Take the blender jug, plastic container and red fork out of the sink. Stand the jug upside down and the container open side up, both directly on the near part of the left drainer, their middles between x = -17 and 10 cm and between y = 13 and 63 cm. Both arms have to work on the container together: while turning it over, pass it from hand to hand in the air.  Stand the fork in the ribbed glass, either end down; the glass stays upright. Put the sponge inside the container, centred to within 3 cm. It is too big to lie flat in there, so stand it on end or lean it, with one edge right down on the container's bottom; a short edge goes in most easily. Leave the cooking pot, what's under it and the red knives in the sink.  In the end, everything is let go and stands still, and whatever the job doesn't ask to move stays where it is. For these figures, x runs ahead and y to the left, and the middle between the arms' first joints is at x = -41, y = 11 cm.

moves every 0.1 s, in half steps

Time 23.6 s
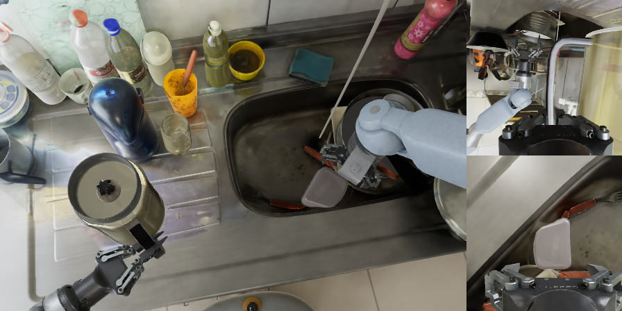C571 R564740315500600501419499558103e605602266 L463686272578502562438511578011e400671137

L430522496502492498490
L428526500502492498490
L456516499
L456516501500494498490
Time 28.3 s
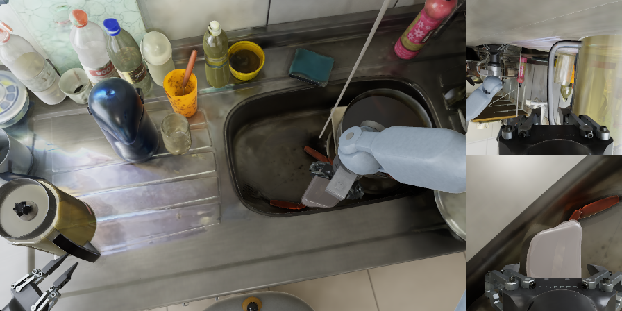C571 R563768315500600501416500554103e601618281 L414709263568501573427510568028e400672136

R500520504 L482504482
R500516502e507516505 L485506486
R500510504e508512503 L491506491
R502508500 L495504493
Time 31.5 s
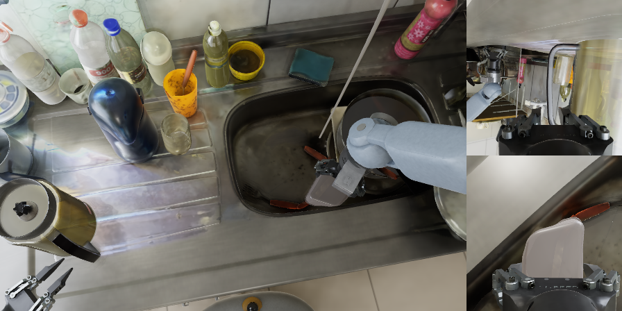C571 R563757313495600497416497555091e607614275 L412710261568501573427511567028e400670136

R496428514496506514490e549486459
R498428518494508513490e551494460 L506496497
R492424515492508519490 L515494496500502500500
R491418523494510521490 L519494494
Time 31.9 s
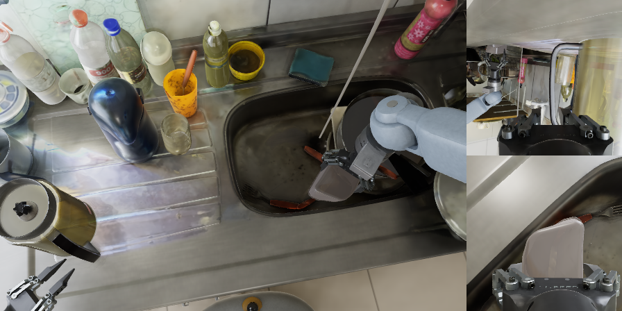C571 R562745313485598491419493558091e616612268 L413709260568501573427511568028e401670135

R498448520499508512490 L513496495
R498448518499506512490 L527490489502504502500
R493434507492508517490 L546484485502506502500
R496422518492510521490 L554480484502506500500
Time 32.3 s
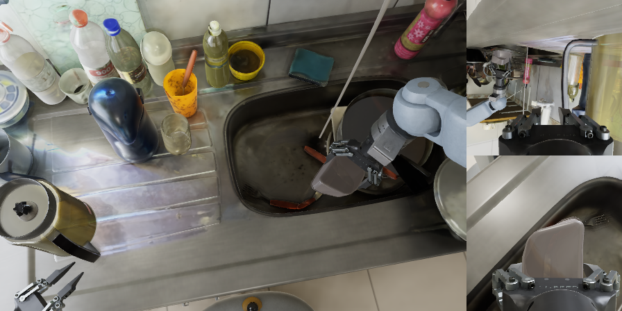C571 R561732313472595485424487563091e622612262 L420707258570501571429510570028e403668132

R496432514494510519490e541518473 L561478481502508500500
R497442510494510519490e543526475 L567476478502508502500e518480480
R492446503492510519490 L571476478504508502500e519478478
R495460507494506513490 L552482484502508500500
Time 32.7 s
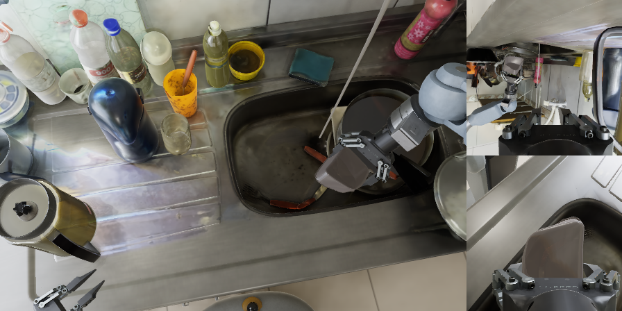C571 R560722312460589480429483569091e629615257 L431704255573501568432508573028e406666129

R496466504496506514490e528524485 L552482490502508500500
R493464495492510517490e537532478 L563478491504508502500
R491462491490510519490 L574472490504510500500
R494474497495506511490 L551480494502508500500
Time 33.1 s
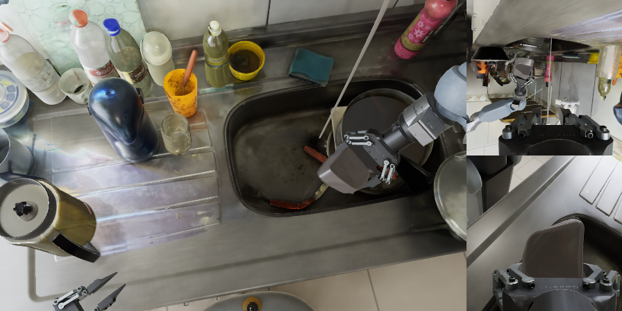C571 R558715309448582477435480573091e635620253 L443699253577500563437506577028e408664127

R496474498494506513490 L550482500504508500500
R493466491492508517490 L560478505504510500500
R495464491492510519490 L574470504506514501500
R496474496495508511490e522524482 L552478502504510500500
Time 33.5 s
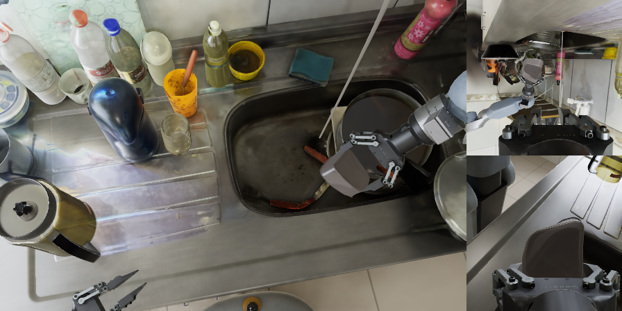C571 R557710306438574474441478578091e639623250 L454696254581499558442504581028e407664128

R497476494495508511490e522526482 L552478504504508498500
R491468489492508517490 L561476509504510500500
R492466485490508519490 L576472509506514501500
R495474493494506513490 L552480506504510498500
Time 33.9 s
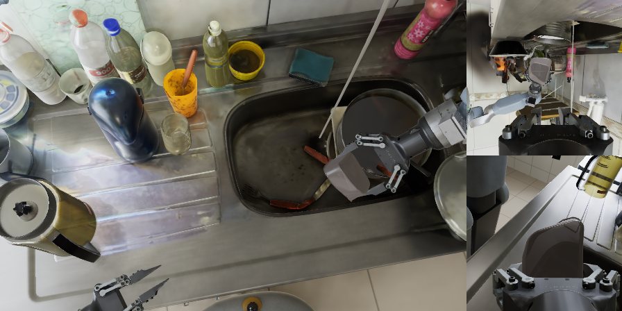C571 R555704303429565473447476582091e643628246 L466691256585498553447502585028e403665132

R495474491492506513490 L551478510504510498500
R493468487490508517490 L558474517504512498500
R494466485490510519490 L571470516504516498500
R495478491493506511490 L547480511502510498500
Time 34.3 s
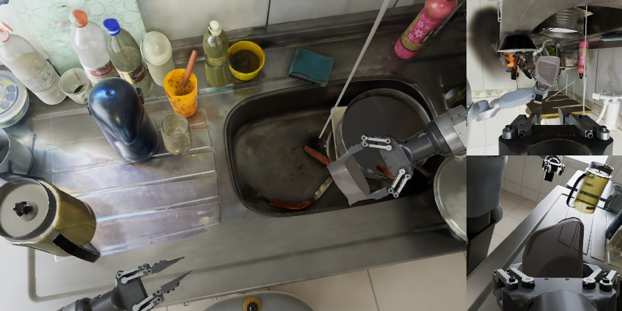C571 R554699300421555473454476586091e646632242 L475688259588496547453501588028e397665139

R495476489493506511490 L547480515502512496500
R493468487490508517490 L553476526501514494500
R494466483490508521490 L563470529502516496500
R495478489493506511490 L542480519502510498500
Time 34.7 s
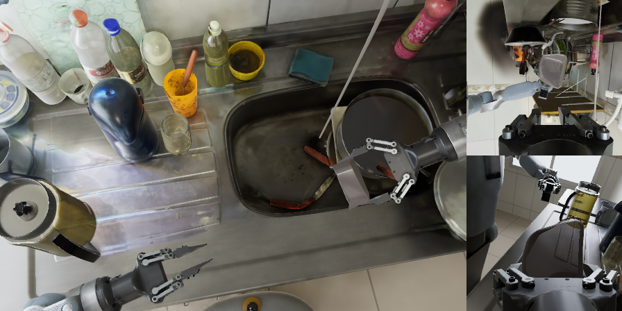C571 R553694297414544473460477589091e649636238 L485683264592493539461501592028e388664153

R495476489493506511490 L542480519502512496500
R493468487492508517490 L551476528501514494500
R494468483490508519490 L559474533500516496500
R495476487492506513490 L538482522500512498500
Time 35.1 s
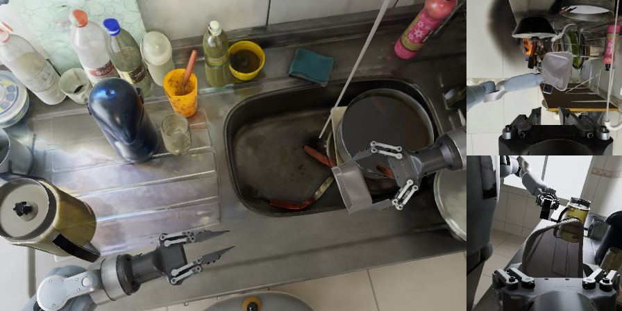C571 R551688294409532475468479592091e652642233 L496678270595489529471502596028e380658176

R495474489492506513490 L537482524502512498500
R493468487490508517490 L547478532502514496500
R492466483488508519490 L556476535500516496500
R495476487492506513490 L537484526500510496500
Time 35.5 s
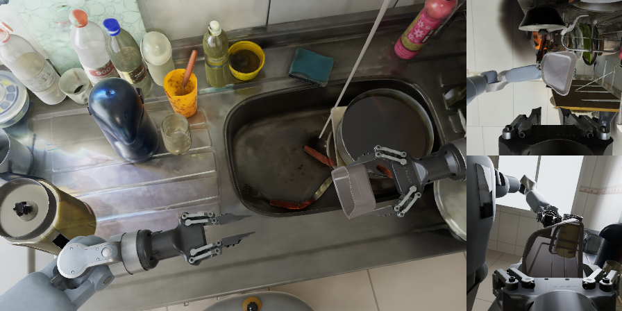C571 R550683291405521477474483595091e654648228 L505674275597486521479503598028e378652195

R495476489492506513490 L537484526502510496500
R493468489490508517490 L548478534500512496500
R492464485490508519490 L558474537500516496500
R495474489494506513490 L537482526502510496500e515508564
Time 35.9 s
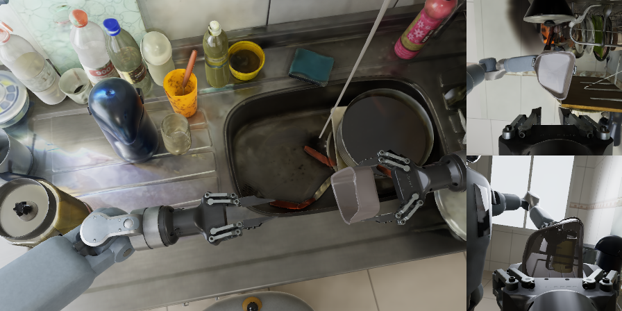C571 R549678288402508481480487597091e655656221 L515669281598483513488504599028e382647215

R495472489494506513490 L537484524502510496500e517518558
R493466487490508517490 L547480532500512496500
R492462483488510519490 L558472535500516496500
R495474489492506513490 L533482526500510498500
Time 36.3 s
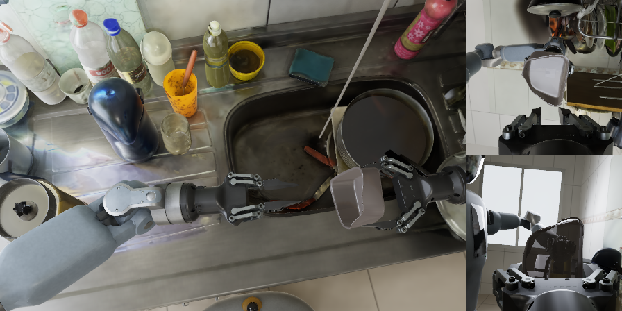C571 R548672284401495486486492599091e655668213 L525664287598479503498503600028e387649231

R495472487492506515490 L538486520502508498500e521522545
R494466485490510519490 L552480522500510496500e530528556
R494470483490508517490 L548480520500508496500
R494472483492506515490 L545484513502504498500
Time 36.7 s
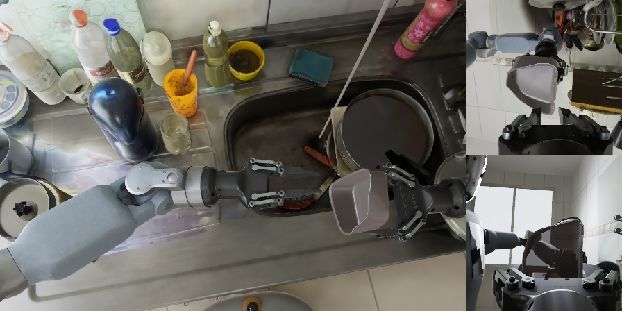C571 R546666281402483491492497600091e654675205 L534661291597477498503503600028e393652241

R495472487492506515490 L547484507
R497480492493504511490e495512477 L538486500e517516524
R498492498 L530488499e510522515
L528492499
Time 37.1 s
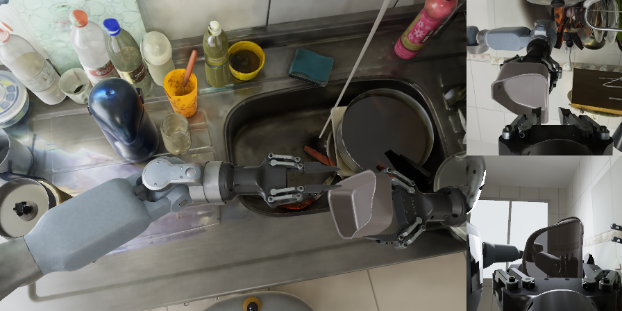C571 R546663279403476494494500600091e653678202 L542659292597477497503502600028e396654246

R502498504 L529490495
R501498506 L523494495
R502498504 L515496496
R502500504 L513494495e504518504
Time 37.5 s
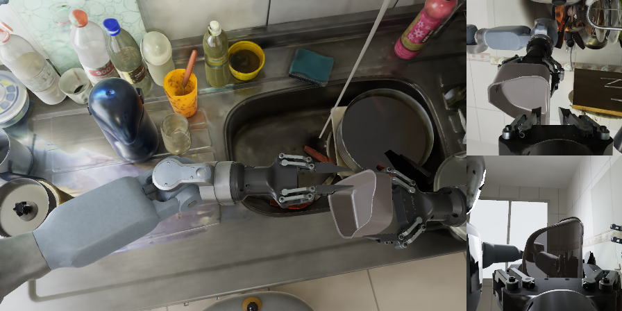C571 R546663279403476494494500600091e653678202 L546658292597477497503502600028e398654248

L512494497e504522504
L510494497
L510496497
L510496497
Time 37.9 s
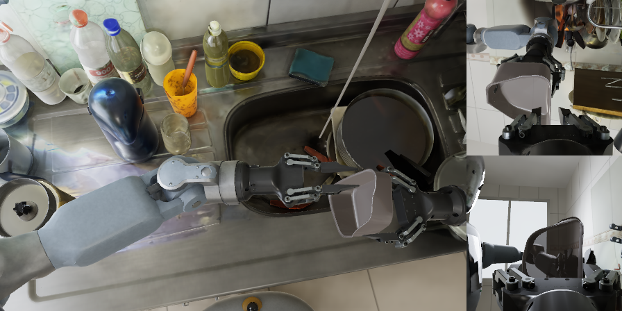C571 R546663280403476494494500600091e653678202 L548657292597477497503502600028e399657249

L510496497
L508496497
L506496497e502512502
L502498498e500512500
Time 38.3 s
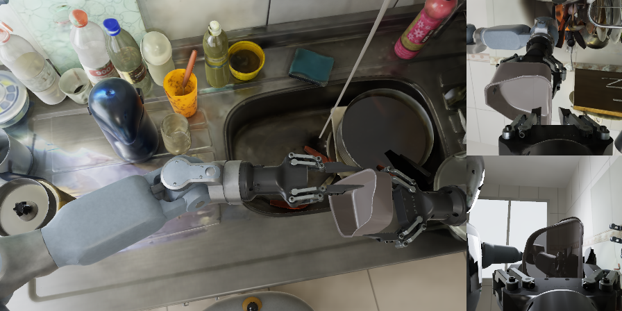C571 R546663280403476494494500600091e653678202 L549657291597477497504502600028e400658250

hold
hold
hold
L498498498500502500472
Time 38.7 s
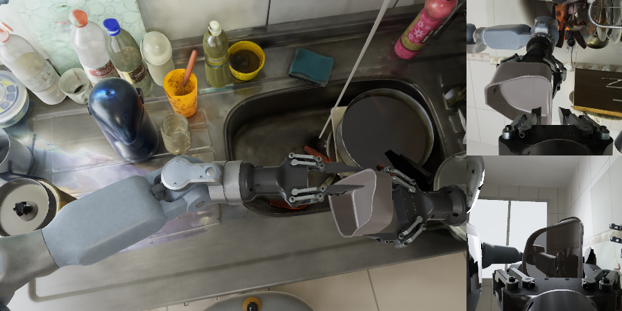C571 R546663280403476494494500600091e653678202 L549657291597477497504502600023e400658250

L498498498500502500472
L500498502500500500482
hold
hold
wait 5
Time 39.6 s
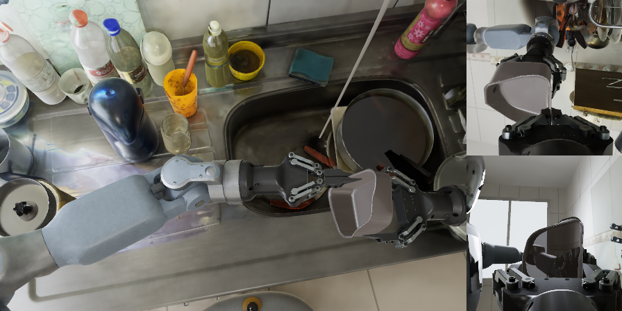C571 R546663280403476494494500600091e653678202 L549657291597477497504502600003e400658250

R500500500500502500514
R500500500500502500514
R500500500500500500512
R498500496
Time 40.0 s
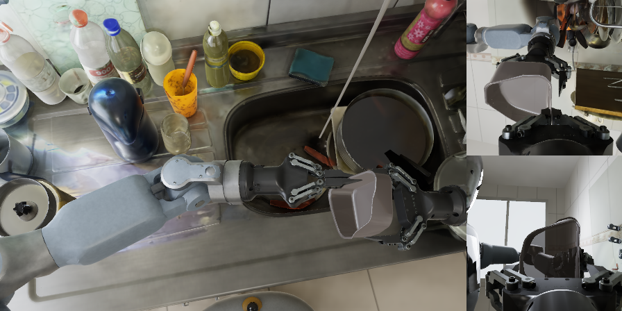C571 R546663280403476495495500600103e653678201 L549657291597477496505502600003e400658250

R498500496
hold
hold
L492500501
L484498500
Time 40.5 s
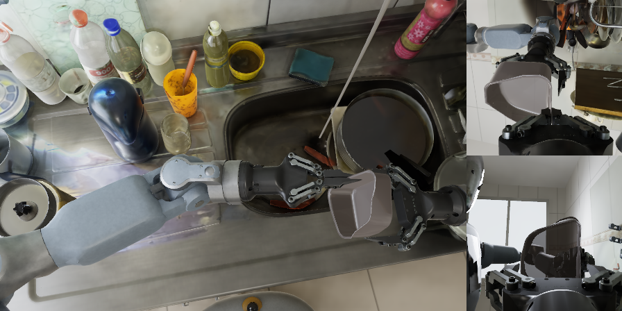C571 R546663280403476495495500600103e653678202 L548657291597477496504502600003e399658249

L466496500
L452494498498498502498
R500508502500500496500 L439506505493492507498
R500514504499500494500 L435516505490490513498
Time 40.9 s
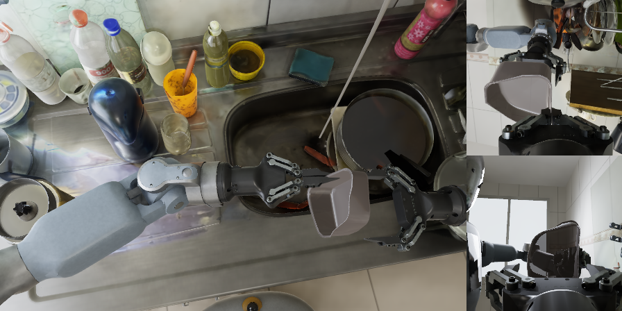C571 R546663280403477495494500600103e653678202 L540656292598479499502505600003e394657242

R500532514495500487500 L439532507488486519498
R499550522492500481500 L445542510485482522498
R500538518494500485500 L467530504490488513498
R500544520492502483500 L471526503492490513498
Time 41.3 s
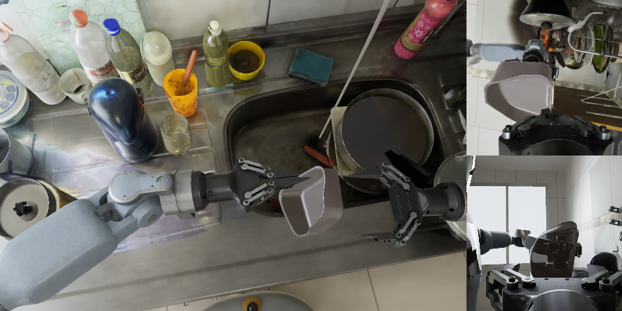C571 R545671282401488494494504600103e654674205 L529664294599493511490513599003e386654229

R499564526491502477500 L465538508488486519498
R501560526491500477500 L463532510488486515498
R501562526491500477500 L467534506488488515498
R501568530489502475500 L461540510488486519498
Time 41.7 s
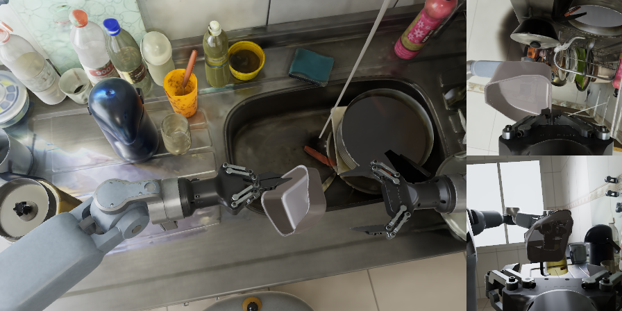C571 R545683287400504494495511599103e655668211 L522672296597507521478520595003e383652220

R501562526489502477500 L463532510488486517498
R501564526491500475500 L465534508488486517498
R501570528491500473500 L461538510488484519498
R501564526491500477500 L463534508488486515498
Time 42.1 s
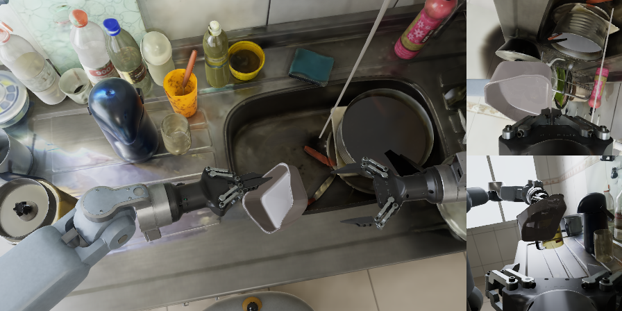C571 R544695292402521493497518598103e655658219 L514679298593522530465525590003e381651213

R501564524489500477500 L465534508488488515498
R501572528489502473500 L461540510488486519498
R501564526491502475500 L463532510490486517498
R503564525491500477500 L463532508488486517498
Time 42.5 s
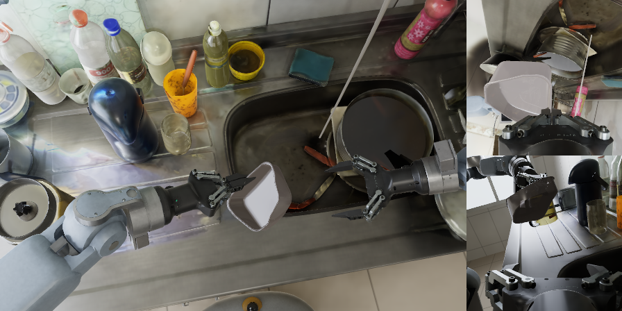C571 R544708296407537491500525597103e653648230 L507687300586536536453527584003e380650208

R503570527489500475500 L460538512486484518498
R503566525491500475500e477468556 L465534510488486515498
R501566524491500475500e475474556 L465534508488486517498
R501568528491500475500 L459540509488484519498
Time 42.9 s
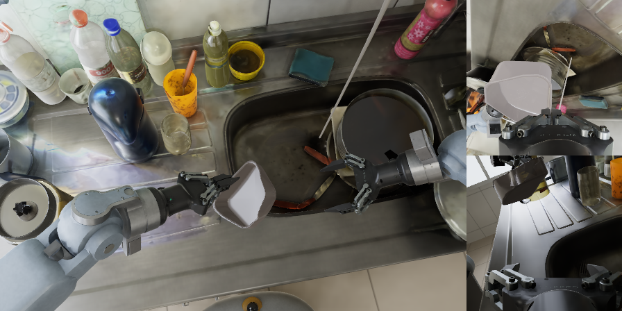C571 R544719300414550488504530595103e649641241 L500694302578548541442528577003e379650206

R501560526493500477500 L463532510490488517498
R503562527493502475500 L463536510488488517498
R501568528491500473500 L458538513488484519498
R499560524491500477500 L463534510488486517498
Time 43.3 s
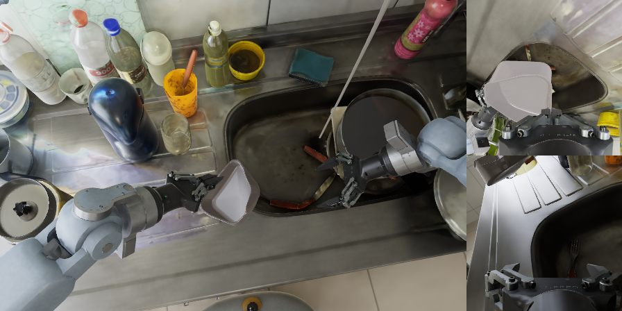C571 R543732305424563484509535593103e641635254 L492701305566561544431526567003e379649206

R501562528491500477500 L463536508488486517498e505472513
R503568530491500473500 L456542513486484520498e508464519
R501554526495500477500 L462534512490488517498
R502544520496500483500 L462534514490486517498
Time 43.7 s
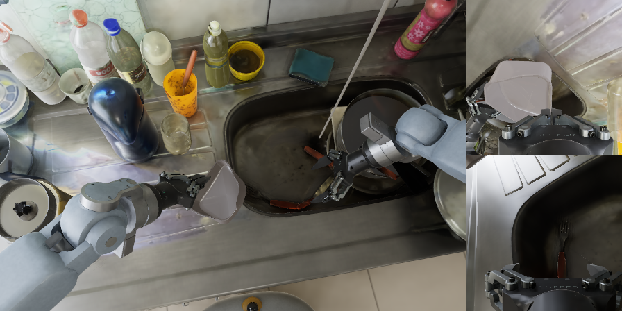C571 R543745310437575479515539591103e630633267 L483710307552574544421522557003e381643210

R502546520494500483500 L452546513484482520498
R500534516495500487500 L467532510488488515498e513462526
R501514512e493510509 L464534512490488515498e517456528
R503504506e506508499 L454542513488484521498
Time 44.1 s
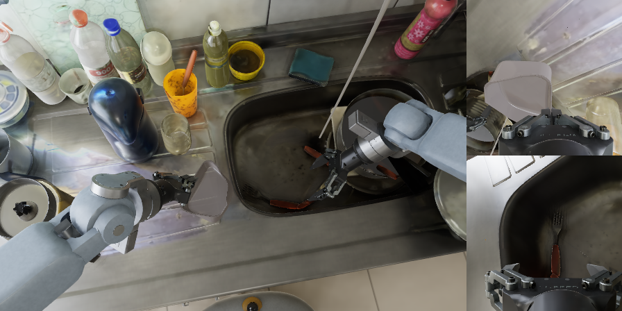C571 R543750312442578477518540590103e625634271 L475718309537583541413516546003e383637215

R502502504 L467532510492488515498
L479530508495494509498
L481538506493494507498e517470524
L483536504493494505498e519464524
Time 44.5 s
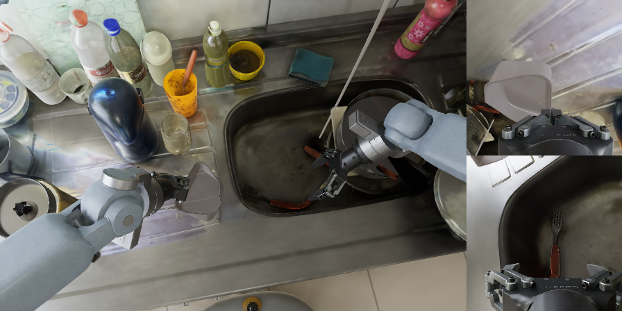C571 R543750312442578477518540590103e626634271 L471725310529588538409512541003e386633220

L489526505
L496524502
L498526498
L500522500e511482513
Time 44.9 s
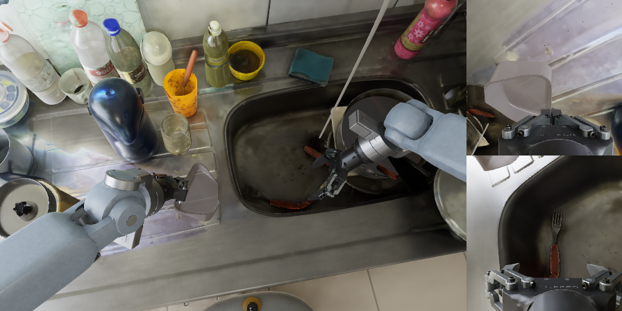C571 R543750312442578477518540590103e626634271 L470729310528588538409512540003e387631222

L500514500e515474514
L496508502
L498510502
L500512500
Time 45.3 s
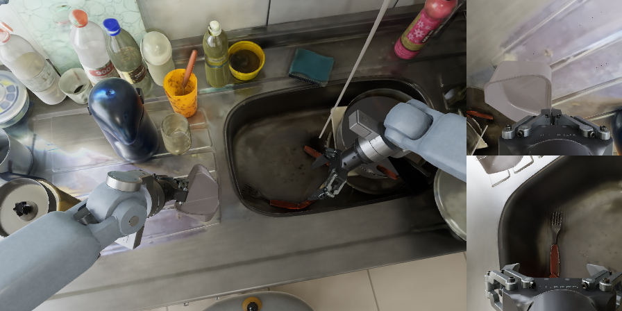C571 R543750312442578477518540590103e626634271 L470731311528588538409512540003e389628224

L500512500e509486511
L500512500e511482511
L498508502
L498506500
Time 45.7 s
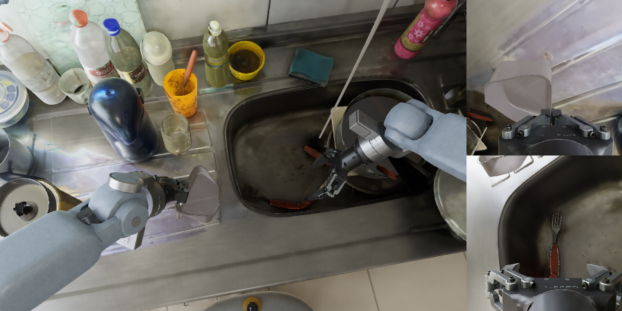C571 R543750312442578477518540590103e626634271 L470733310528588538409512540003e390626225

hold
hold
hold
R500502500500500500460 L500502500500500502540
R498504500500500500460 L500500500500500502540
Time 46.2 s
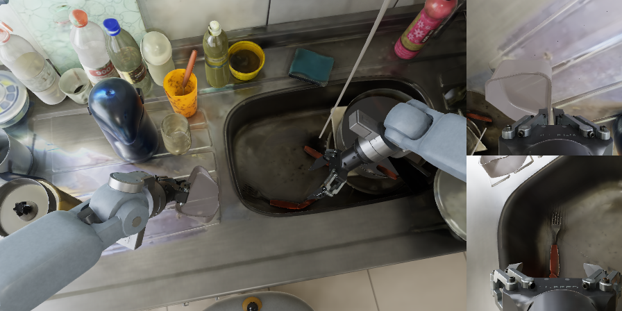C571 R543750312442578477518540590094e626634271 L470733310528588538409511540009e390626225

R494516495500500500460 L498492498500500500540
R491528493500500500460 L494484495500500500540
R484548484500500500469 L491466487500498500540e501474474
R478562481500500500481 L488452481500500500540e501466460
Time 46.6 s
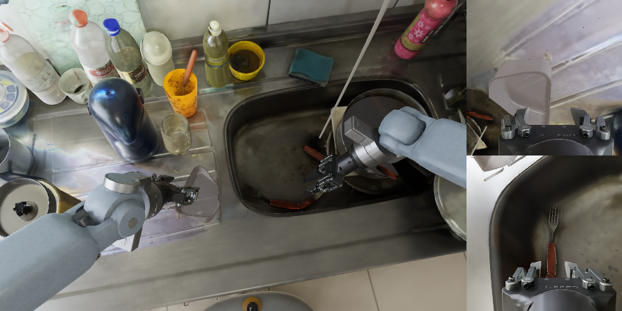C571 R542758311442579478519539590036e625638273 L469729309527588538409512539074e390624222

R484542484498500500494 L493464489500502500535
R485534486 L492460485500500500522
R483538492 L487446474500498500511
R484544484 L488440479e500472448
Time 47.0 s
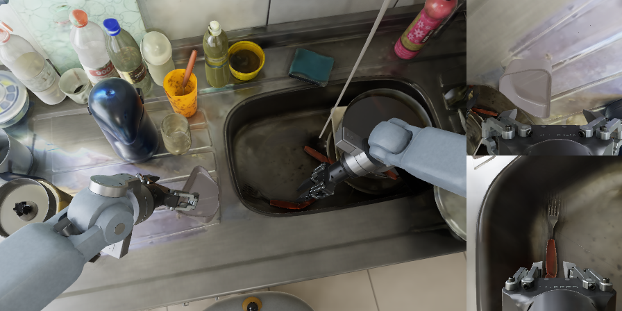C571 R539766308442579478519539590032e622642277 L467720305528588538409512539103e389621213

R483534488 L489442475e506464450
R483528494 L487436470
R481528492 L489432471
R489518495e498518504 L494458483
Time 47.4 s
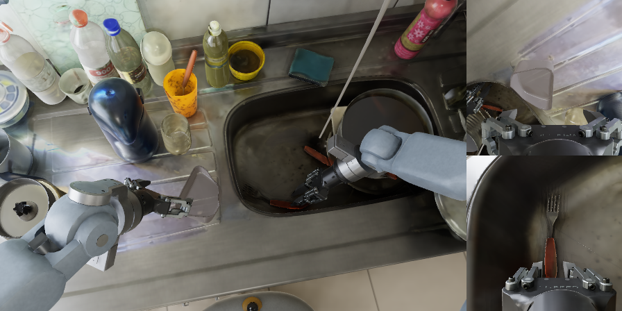C571 R536772307442579478519540590032e620646279 L465708300528588538409512539103e389616202

R489512495e500514502 L492458483e517464462
R488510497 L489448471e520456446
R487516494 L485430470
R489510495 L490456479
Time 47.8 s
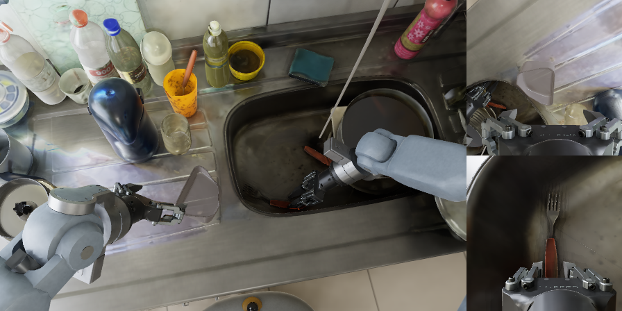C571 R534775306442579478519540590032e619648280 L463698294528588538409512539103e392610192

R490508497 L492456483e540444454
R492506497 L491454475e563418447
R490506497 L486448482
R492504497 L488462484
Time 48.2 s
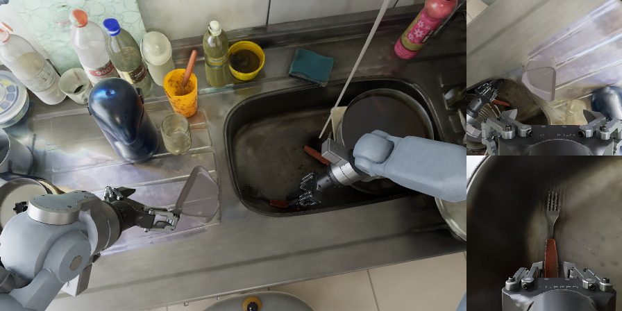C571 R533776306442578478519540590032e619649280 L462689290528588538409512539103e400600183

R494504497 L493476489e546456471
R496504496 L493480491e545460475
R498504496 L491480491
R498504496 L493480493
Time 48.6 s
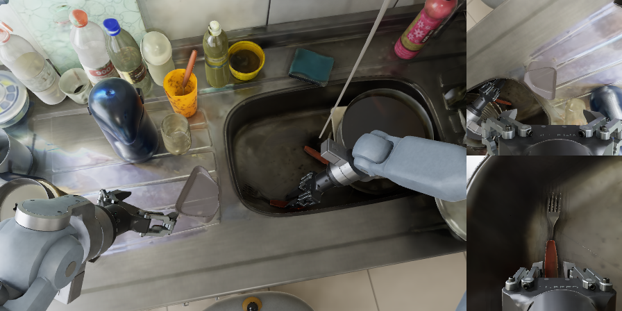C571 R533776306442578478519539590032e619649280 L461686288528588538409512539103e406594178

R498504496 L494484495e538470484
R498504496 L496488496e550460486
R500504496 L492490497
R500504496 L494490497
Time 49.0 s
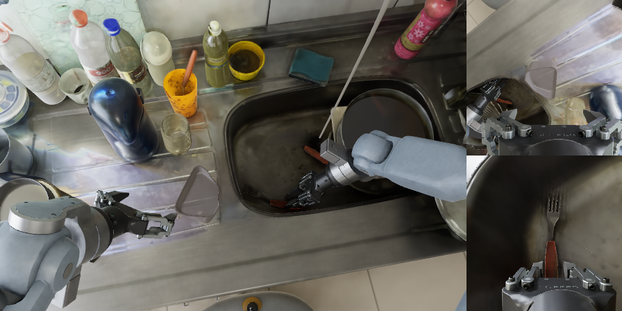C571 R532776306442578478519539590032e618649280 L460683287528588538409512539103e413589175

R500504496 L496488496e542472489
R500504496 L496488496e556464488
R500504496 L492492499
R500504496 L494498501
